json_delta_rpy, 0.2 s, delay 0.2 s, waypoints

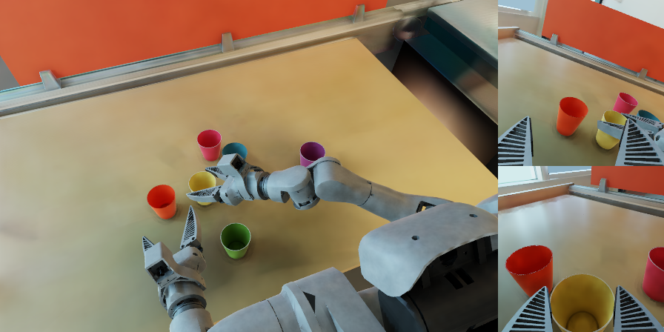R 509 158 82, 62 58 -53, 69 -73 0, 88. L 357 263 169, 93 1 -37, 13 -94 31, 119. Camera -57 209 903, 56 -20 -80, -34 -94 0

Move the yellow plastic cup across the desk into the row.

{"right": {"position": {"x": -1.2, "y": 0.9, "z": -2.7}, "rotation": {"roll": 0.0, "pitch": 0.1, "yaw": 0.2}, "grip": 0.40}}
